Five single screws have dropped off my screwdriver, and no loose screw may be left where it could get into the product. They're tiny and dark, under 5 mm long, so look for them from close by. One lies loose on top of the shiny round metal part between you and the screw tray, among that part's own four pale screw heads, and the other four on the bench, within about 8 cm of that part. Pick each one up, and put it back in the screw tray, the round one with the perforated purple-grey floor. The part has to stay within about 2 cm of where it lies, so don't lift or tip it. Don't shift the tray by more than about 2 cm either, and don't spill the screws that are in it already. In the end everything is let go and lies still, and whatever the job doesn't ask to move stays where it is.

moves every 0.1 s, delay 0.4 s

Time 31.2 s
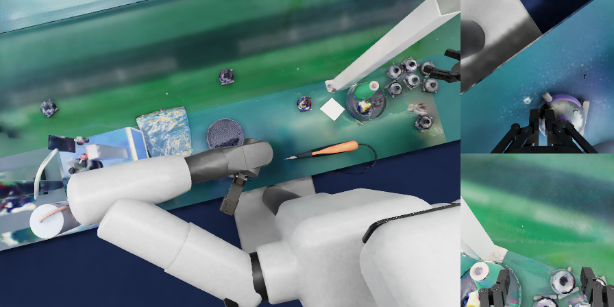C586 R649659327451558565581502559073e675662218 L512705244492598481407500537006e453599237

L500502499
L500502499
L500502499
L500502499
L500502499
L500502499
L500502499
L500502499499500500495
L500502499499500500495
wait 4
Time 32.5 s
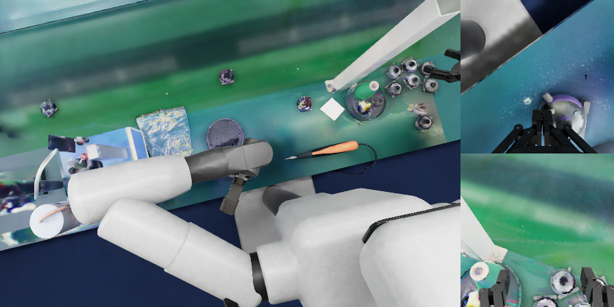C586 R649659327451558565581502559073e675662218 L513705244492598481407500538001e453599237

L499494500500500500507
L499487500
L501482505
L503481511
L502489509
L500496506
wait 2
